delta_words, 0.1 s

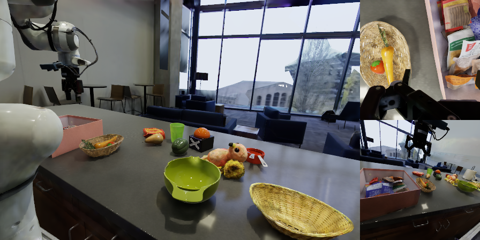R -520 133 860, 1 100 -1, -84 1 54, 88. Camera 382, 1 23 97, 100 -4 0

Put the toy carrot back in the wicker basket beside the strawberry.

R down 1 near 1 tipaway 0
